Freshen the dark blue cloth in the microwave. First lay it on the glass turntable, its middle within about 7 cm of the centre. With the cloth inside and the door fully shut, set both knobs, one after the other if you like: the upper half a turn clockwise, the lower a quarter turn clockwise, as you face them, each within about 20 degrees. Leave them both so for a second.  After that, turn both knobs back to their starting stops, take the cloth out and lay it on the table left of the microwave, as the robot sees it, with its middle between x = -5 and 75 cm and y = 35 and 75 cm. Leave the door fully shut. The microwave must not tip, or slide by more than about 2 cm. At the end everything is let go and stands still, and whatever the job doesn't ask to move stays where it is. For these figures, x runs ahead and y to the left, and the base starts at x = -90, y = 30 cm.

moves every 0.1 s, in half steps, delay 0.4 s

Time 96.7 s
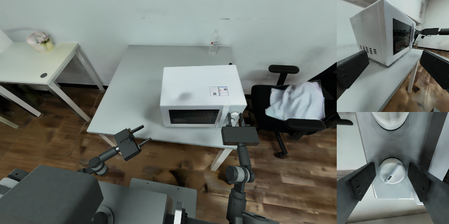C556 R574680361505500600400499505052e543704226 L453692345585500553553500415086e333701264 E500528

R500500500500500500492
R500500500500500500492
R500500500500500500492
R500500500500500500492
R500500500500500500492
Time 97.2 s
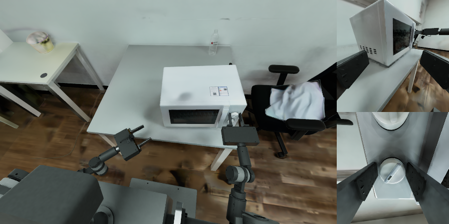C556 R574680361505500600400499505044e543704226 L453692345585500553553500415086e333701264 E500528

R500500500500500500495
R500500500500500500495
R500498500498500454506
R500500500496500409500
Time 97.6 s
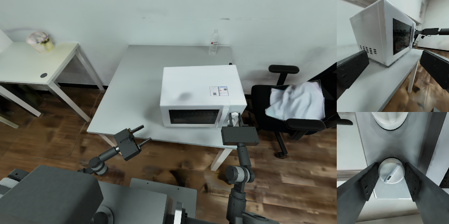C556 R573680361505500600400499505039e543704226 L453692345585500553553500415086e333701264 E500528

R502500500496502395500
R502500500495502393500
R500498500494500394500
R500500500494500395500
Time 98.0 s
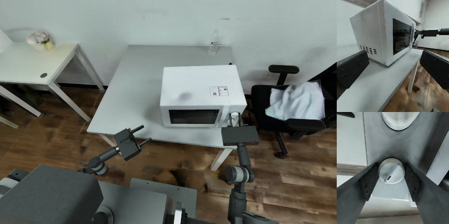C556 R573680361505500600403523505039e546703225 L453692345585500553553500415086e333701264 E500528

R500500500496500395500
R500498500495500393500
R500500500494500394500
R500500500494500394500
